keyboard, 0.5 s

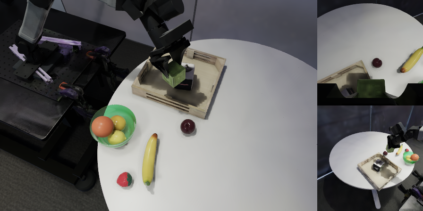R 44 574 486, 49 70 -52, -76 5 -64, 42. Camera 770, 0 85 53, 100 0 0

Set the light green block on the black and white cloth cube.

> d31 f24 w62 k1 q27 j3 x42
